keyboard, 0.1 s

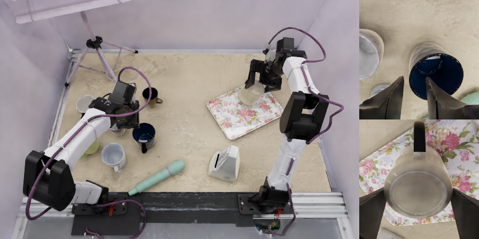R 331 865 617, -25 91 34, 96 28 -4, 83. L -175 847 427, 9 90 43, 99 -11 1, 27. Camera 966, 0 88 47, 100 0 0

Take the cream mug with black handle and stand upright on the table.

R> a7 r4 s3 j2 x41 L> d5 r2 w2 l3
